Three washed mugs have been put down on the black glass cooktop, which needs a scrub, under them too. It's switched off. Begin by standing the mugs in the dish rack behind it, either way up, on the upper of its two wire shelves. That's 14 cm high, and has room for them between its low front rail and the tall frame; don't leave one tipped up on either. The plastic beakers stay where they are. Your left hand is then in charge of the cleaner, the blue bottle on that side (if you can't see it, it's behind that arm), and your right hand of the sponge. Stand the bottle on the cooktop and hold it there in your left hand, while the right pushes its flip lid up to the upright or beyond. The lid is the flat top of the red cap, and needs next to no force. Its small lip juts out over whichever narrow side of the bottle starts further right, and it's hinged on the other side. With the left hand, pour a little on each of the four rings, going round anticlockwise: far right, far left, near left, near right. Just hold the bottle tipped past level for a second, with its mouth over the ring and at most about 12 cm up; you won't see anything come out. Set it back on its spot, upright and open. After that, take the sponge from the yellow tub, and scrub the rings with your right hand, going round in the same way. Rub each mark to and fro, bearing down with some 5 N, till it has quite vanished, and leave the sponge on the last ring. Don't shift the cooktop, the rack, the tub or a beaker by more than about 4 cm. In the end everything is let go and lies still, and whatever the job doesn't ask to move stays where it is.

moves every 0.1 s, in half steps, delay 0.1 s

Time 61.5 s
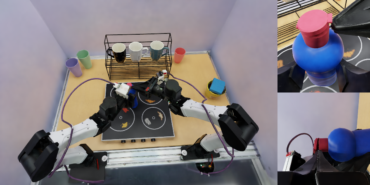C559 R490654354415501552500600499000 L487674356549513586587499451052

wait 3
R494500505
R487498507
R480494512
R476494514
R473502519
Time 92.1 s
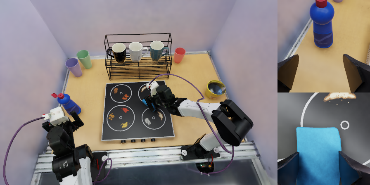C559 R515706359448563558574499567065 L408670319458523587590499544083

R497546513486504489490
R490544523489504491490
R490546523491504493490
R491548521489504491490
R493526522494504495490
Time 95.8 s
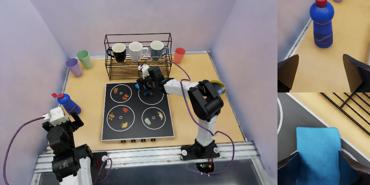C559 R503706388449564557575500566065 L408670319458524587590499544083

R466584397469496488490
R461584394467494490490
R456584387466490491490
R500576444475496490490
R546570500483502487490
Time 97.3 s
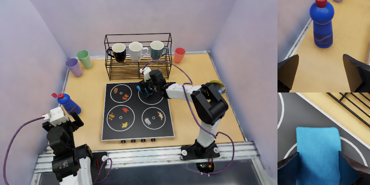C559 R506706384449562559575500566065 L408670319458524587590499544083

R494560495483502487490
R485556506487502490490
R481558511489502491490
R480560512489500491490
R480538510494502495490
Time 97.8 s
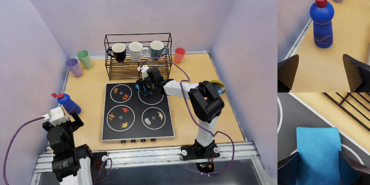C559 R503706388450565557575501566065 L408670319458524587590499544083

R479514504497502498490
R462476503503500502490
R444438507509498507490
R395442495507492508490
R361458481505486506490
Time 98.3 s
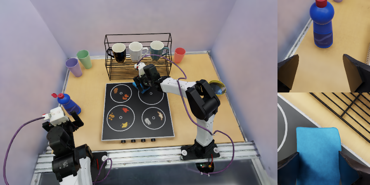C559 R496699391447562559574499567065 L408670319458524587590499544083

R340488468499482502490
R342516456494482498490
R365522459491486495490
R385514469492490497490
R415506479495494496490
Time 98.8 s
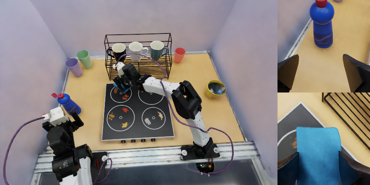C559 R464697386438560550563499578065 L408670319458524587590499544083

R435502483
R467506484
R487510487495502496490
R499512489494504498490
R499508494
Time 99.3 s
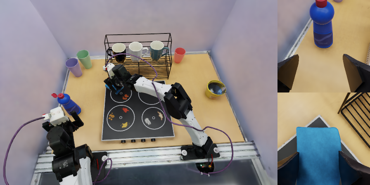C559 R456697384437561548560499580065 L408670319458524587590499544083

R498506496
R498504496
R497504498
R497502498
R497500498
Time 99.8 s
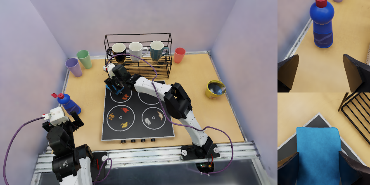C559 R456697384438562548562500579065 L408670319458524587590499544083

R497500498
R497498498
R497498498
hold
hold
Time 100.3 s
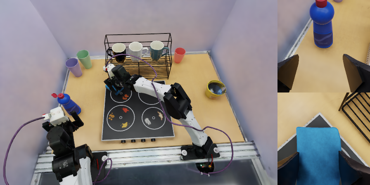C559 R456698384438562548562501579065 L408670319458524587590499544083

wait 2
R530498500501502498490
R561500499500506497490
R617500499496512495490
R659484497495518494490
R685454512500524500490
R700452516501526498490
R679466510501522498490
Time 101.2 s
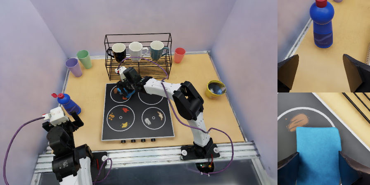C559 R487701382450569551572501570065 L408670319458524587590499544083

R654482500501516498490
R599510496500508500490
R556532493
R542578462486496489490
R551616431470492477490
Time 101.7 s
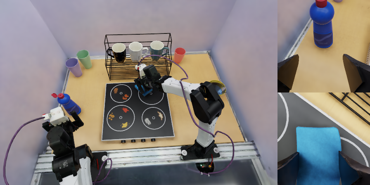C559 R503703383456571555578500562065 L408670319458524587590499544083

R569608417467494474490
R586602405465494473490
R605602387462496471490
R620604368456494466490
R626604360453496463490
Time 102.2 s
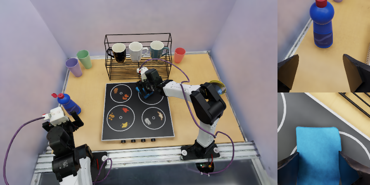C559 R506705380454569556578500563065 L408670319458524587590499544083

R628604361453496463490
R581588408464496472490
R537570455475496480490
R511562489479496484490
R497552513484496488490
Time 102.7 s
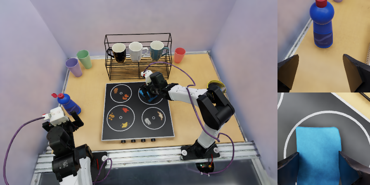C559 R511706375455571554577500564065 L408670319458524587590499544083

R492552524486496489490
R483554535489496491490
R521574489479496484490
R564594441470498477490
R590598413467498474490
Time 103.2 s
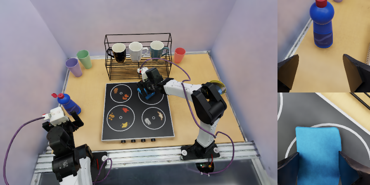C559 R507706380457574552577500564065 L408670319458524587590499544083

R611602396464498472490
R618598387462498471490
R627596376457498467490
R585584416466498471490
R539568462476500482490
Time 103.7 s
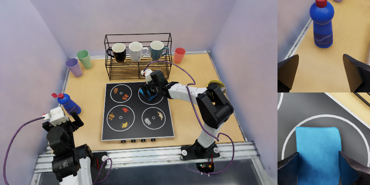C559 R512705376453570554575500566065 L408670319458524587590499544083

R515560494481500485490
R499550517486500489490
R491550528487500490490
R483554538491500493490
R522572494481500485490
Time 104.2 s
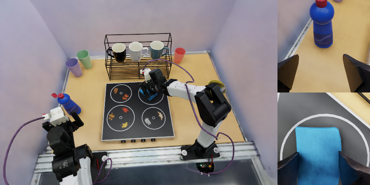C559 R510706379456574550576501566065 L408670319458524587590499544083

R562592447472502478490
R590596420468502476490
R609600402465502473490
R618596394464502472490
R626596383460504469490
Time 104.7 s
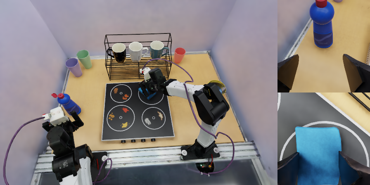C559 R511705379452570553575502566065 L408670319458524587590499544083

R608580396465502470490
R585562414470502474490
R549522440479500484490
R524484463493500492490
R502462461501500498490
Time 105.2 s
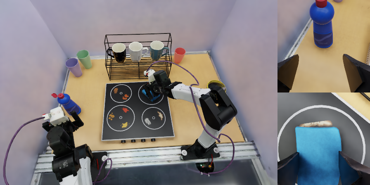C559 R516705375455573552576501565065 L408670319458524587590499544083

R483444467509498505490
R473446459511498509490
R477458452507500508490
R494478462504502505490
R508498473
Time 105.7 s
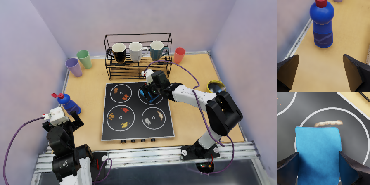C559 R510696370451568554574500567065 L408670319458524587590499544083

R517510481
R519510485
R517508485
R517508485
R514504488
